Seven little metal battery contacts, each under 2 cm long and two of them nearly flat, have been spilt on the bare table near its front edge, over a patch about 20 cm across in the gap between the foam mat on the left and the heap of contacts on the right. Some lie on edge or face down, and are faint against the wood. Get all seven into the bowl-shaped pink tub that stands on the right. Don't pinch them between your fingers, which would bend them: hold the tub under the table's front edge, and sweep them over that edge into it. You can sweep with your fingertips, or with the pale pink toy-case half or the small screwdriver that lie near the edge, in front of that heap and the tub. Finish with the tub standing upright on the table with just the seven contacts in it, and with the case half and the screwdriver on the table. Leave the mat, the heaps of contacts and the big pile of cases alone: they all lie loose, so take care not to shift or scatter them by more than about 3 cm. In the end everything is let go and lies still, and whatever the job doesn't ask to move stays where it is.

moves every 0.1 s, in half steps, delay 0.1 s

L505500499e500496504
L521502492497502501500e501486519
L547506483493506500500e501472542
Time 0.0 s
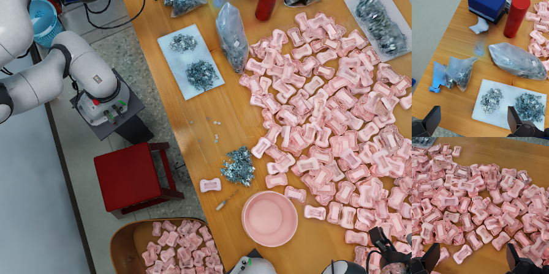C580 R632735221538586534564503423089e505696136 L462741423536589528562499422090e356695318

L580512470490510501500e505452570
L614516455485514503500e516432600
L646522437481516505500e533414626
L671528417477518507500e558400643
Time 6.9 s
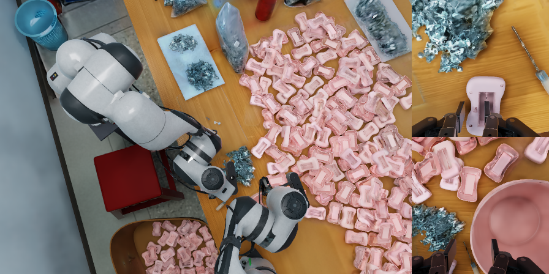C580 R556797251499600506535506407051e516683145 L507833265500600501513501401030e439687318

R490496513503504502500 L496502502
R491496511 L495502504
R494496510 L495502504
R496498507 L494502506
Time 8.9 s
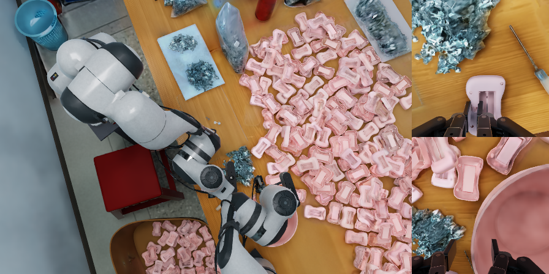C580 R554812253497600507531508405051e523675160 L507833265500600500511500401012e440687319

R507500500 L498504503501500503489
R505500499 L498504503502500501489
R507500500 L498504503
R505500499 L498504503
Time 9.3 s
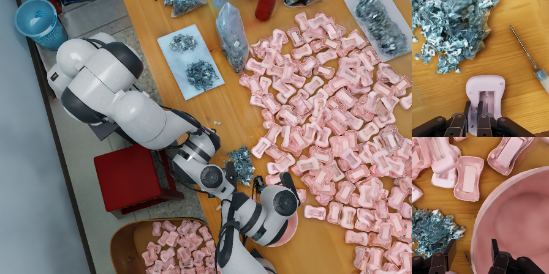C580 R554812253497600507532508406051e523675161 L507833265500600500511500401012e440687319

R504500498 L498504503
L498504503
L498504503
L498504503
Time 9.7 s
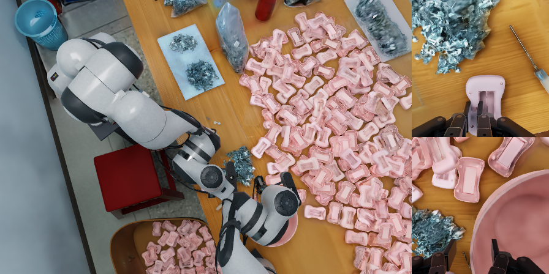C580 R554813253497600508534508406051e523675161 L507833265500600500511500401012e440687319

R501500498500502500460 L498486503502506501490
R501500498500502500460 L498468503502514501490
R501500498500502500460 L498438508502526501490
R501500498500500500467 L496408514502538501490
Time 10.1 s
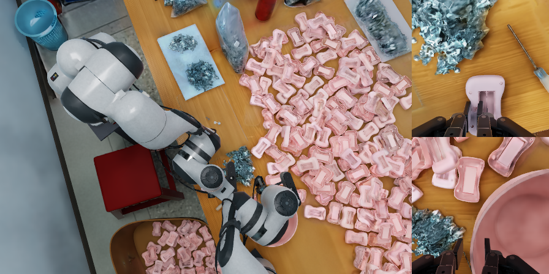C580 R554813253497600508534508406024e523675161 L507833265500600500507500400012e440686319

R501500498500500500483 L494402545503546499490
R501500498500500500491 L492408577502552497490
R501500498500500500494e486506496 L486430615502554497490
R501500498500500500494e483508497 L479452638504556498490
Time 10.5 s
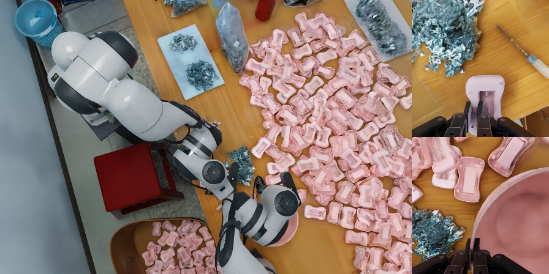C580 R554813253497600508534508406006e523675161 L507826268499600500488499401012e437683324

R502482497498500499494 L485464644503556495490
R502462497 L495470640501556494490
R495428497 L512470634501556494490
R490396501 L527470629502558492490
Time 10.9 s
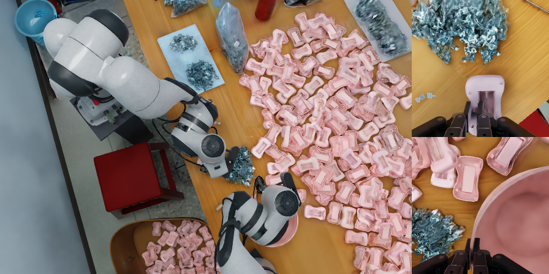C580 R554812253496600507533508406006e521676161 L506824288498600501461500408012e434677334

R453388505501486494494 L546470624502558492490
R417394503502474492494 L559472620502558492490
R378426498502466489494 L569474616502556492490
R357452495500462488494 L576476616502556492490
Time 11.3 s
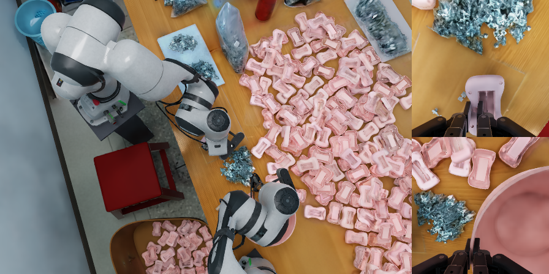C580 R545800255493599507539510409006e515682148 L512824309499600500433500425012e434675341

R348474495498462487494 L580478614504556493490
R344484497497462489494e507512467 L583480611503556495490
R342486501497464494494e506502490 L582486597503552495490
R337488505498464496494 L578494585505546496490
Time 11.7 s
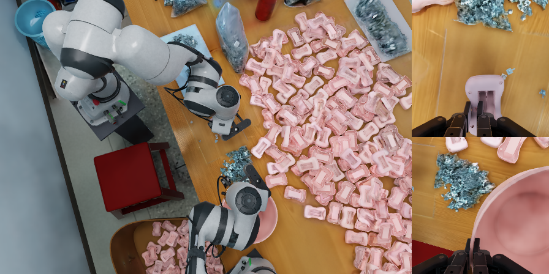C580 R523796255497600507559507419006e516686139 L521822327501600500415501447012e437676345

R333490509496464500494 L562512557504532498490
R326492509495464501494 L550526534504520498490
R321494514494464503494 L540538512504512498490
R323494522493466505494 L532544500501506498490
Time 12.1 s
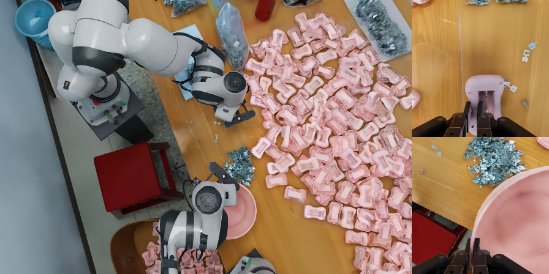C580 R500796255500600507575505434006e514686140 L527824337502600501408502462012e441677348

R327496535494466503494 L529538494
R332496546495464501494 L527530493
R334494554495464501494 L527518493
R334490558495462501494 L526510495
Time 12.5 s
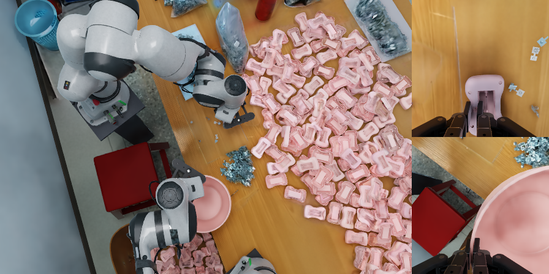C580 R476799257499600505586504449006e511684150 L527831338502600501407502464012e446680346

R334486563496462502494 L526504495
R333482567499460502494 L526504495
R337480569500458500494 L526504495
R342480568501458498494 L525506494
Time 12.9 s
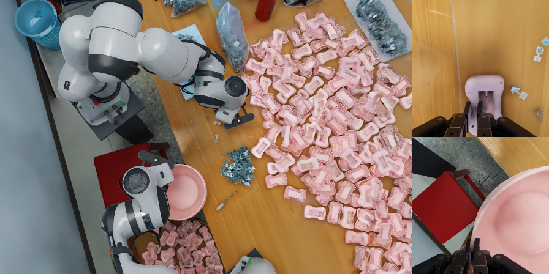C580 R451802263496600502594504466006e504685165 L527833338502600501407502464012e448682346

R350492570502456492494 L525506494
R356510576506454490494 L524506495
R379554576507452488494 L524506495
R399592573507452488494 L522506494
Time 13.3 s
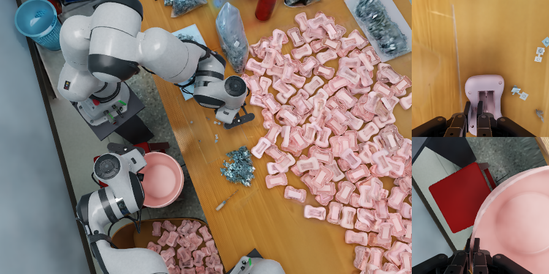C580 R432802268493600498599507484006e497691175 L528833338502600501407502464012e448682346

R427624566508454491494 L522506494
R444636560507456492494 L522506494
R452636558507456495494 L521506496
R452630558508456498494 L518506497
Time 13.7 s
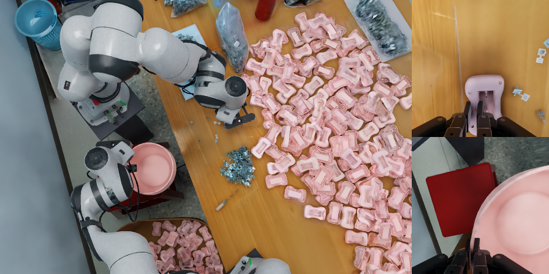C580 R422824275499600497599501510006e484709186 L528833338502600501407502464012e448682346

R449620556509458501494 L514506496
R446614557508458502494 L508506498
R445596554510462503494 L505506499
R445580551510466503494 L503506499
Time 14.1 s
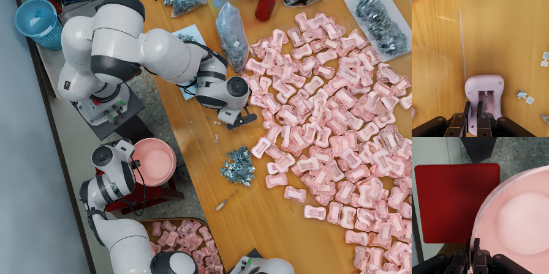C580 R421849278502600496595500530006e479725193 L530833337503600501407503464012e449683345

R447558548509476505494 L503506499
R449542544509484505494 L503504499
R456528544509490505494 L503504499
R461522547509494505494 L500504500
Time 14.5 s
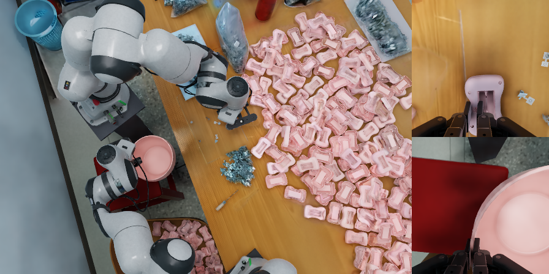C580 R421864281503600496592499539006e477737199 L530833337503600501407503464012e449683345

R480506553510494506494 L500504500
R496494558510496506494 L500504500
R510476562510496506494 L500504500
R519462559508496507494 L500504500
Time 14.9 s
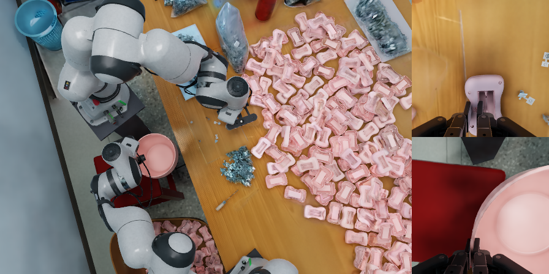C580 R424871285503600496592499540006e478742202 L530833337503600501407503464012e449683345

R522448557508496507494 L500504500
R526440555509496505494 L500504500
R525426549509496505494 L500504500
R520416544507496504494 L500504500
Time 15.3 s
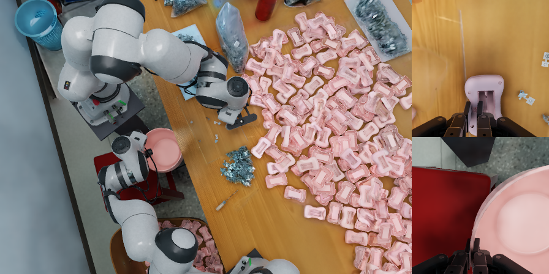C580 R431871292502600497591499540006e479742205 L530833337503600501407503464012e449683345

R515414539506498506494 L500504500
R510416534506498506494 L500504500
R500426523506498506494 L500504500
R491436516504498505494 L500504500
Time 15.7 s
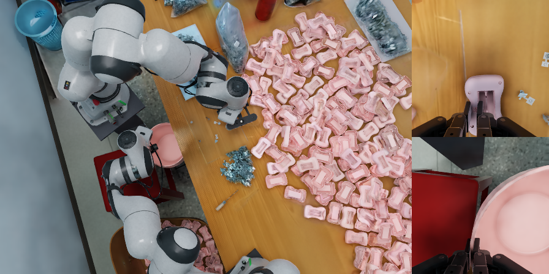C580 R437867297502600498591499540006e480739206 L530833337503600501407503464012e449683345

R481444512504498505494 L500504500
R478448510504498505494 L500504500
R478450510505496503494 L500504500
R478450510505496503494 L500504500
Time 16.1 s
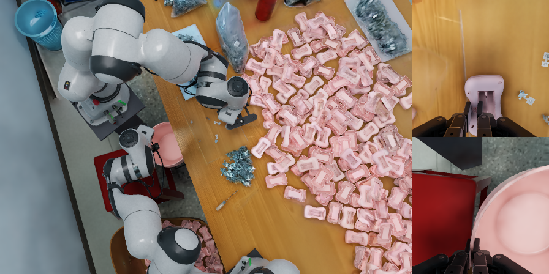C580 R438865297502600497592499540006e480737206 L530833337503600501407503464012e449683345

R479454508505498503494 L500504500
R485466505 L500504500
R496482500 L500504500
R505498496 L500504500
